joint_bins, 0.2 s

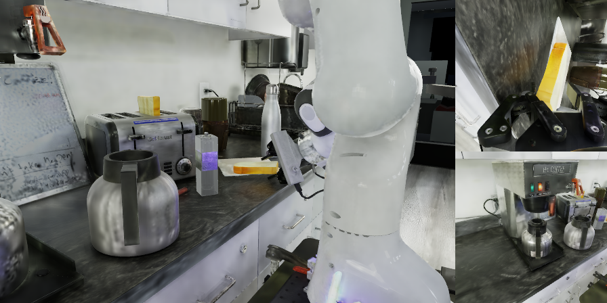R joints 0 17 -57 -156 132 122 -67, 333 -359 36, 82 -28 -50, 47 -16 87, 54. Camera -99 511 313, 54 -81 -23, -83 -55 0

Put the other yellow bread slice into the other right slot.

129 128 127 128 128 128 128 156
